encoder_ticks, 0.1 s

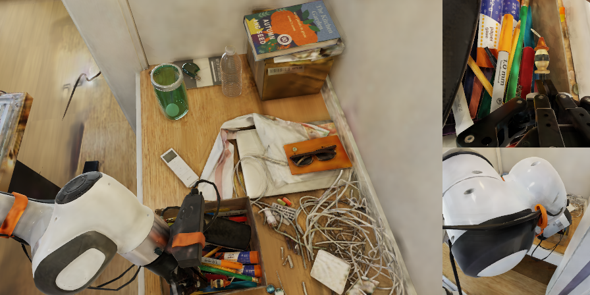R joints -53 43 25 -100 -88 163 -140, 678 -347 98, 47 -38 -80, -5 -91 40, 6. Camera 720 -371 769, 3 46 -89, 100 -7 0
1447,2543,2338,911,1045,3902,449,6

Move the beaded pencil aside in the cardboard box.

1447,2547,2338,917,1046,3902,445,2
